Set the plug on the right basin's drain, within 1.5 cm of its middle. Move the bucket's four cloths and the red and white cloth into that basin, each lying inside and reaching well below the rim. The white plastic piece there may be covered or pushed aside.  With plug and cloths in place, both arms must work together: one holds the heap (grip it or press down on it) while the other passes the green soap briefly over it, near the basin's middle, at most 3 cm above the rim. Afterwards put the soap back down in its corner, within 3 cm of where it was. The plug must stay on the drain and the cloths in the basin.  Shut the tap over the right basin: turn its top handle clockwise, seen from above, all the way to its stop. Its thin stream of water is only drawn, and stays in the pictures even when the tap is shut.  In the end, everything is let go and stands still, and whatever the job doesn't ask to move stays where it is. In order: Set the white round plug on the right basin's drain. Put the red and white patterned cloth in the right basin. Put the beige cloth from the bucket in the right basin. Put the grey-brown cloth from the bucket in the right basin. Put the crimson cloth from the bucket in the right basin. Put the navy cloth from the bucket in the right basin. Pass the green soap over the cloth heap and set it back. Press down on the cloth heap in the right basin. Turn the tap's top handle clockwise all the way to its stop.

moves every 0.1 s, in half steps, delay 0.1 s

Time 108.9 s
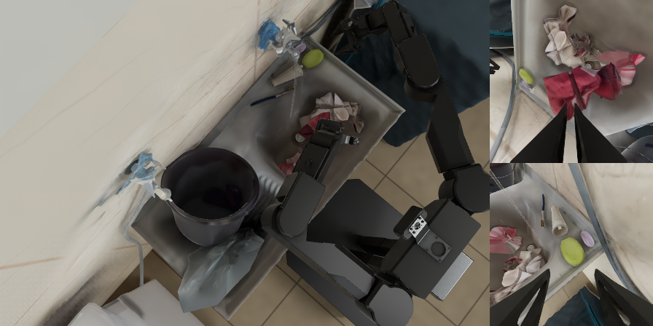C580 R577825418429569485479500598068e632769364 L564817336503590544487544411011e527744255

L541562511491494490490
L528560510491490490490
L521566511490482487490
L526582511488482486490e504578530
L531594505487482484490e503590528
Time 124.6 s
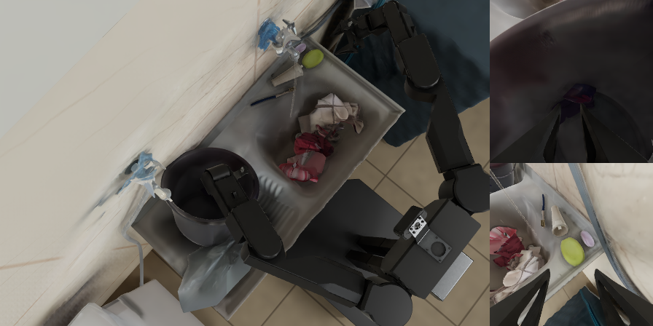C580 R577825418429569485479500598069e632769364 L483839286527596505547492412036e512758238

L511528485502500494540
L508522491503500497533
L509524484503500497516
L506528481502498496505
L509526484502500494500e494508484
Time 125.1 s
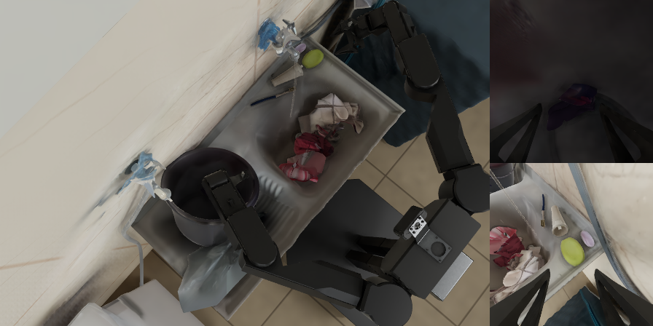C580 R577825418429569485479500598069e632769364 L484843284526596507547494412089e509760233

L507526488503500497500e495506487
L502520479
L501512483
L500510485
L501508487
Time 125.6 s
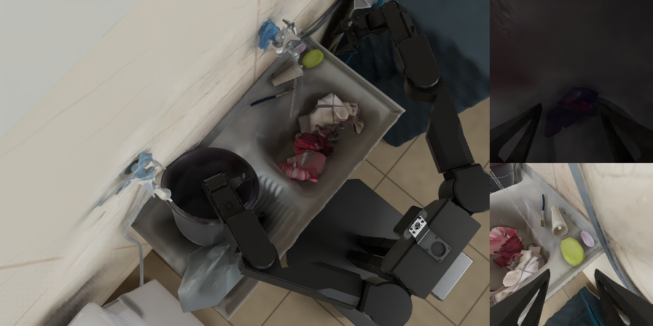C580 R577825418429569485479500598069e632769364 L485845283527596510547496412089e508761231

L503508488
L500508489
L500506491
L501506494
L502506496
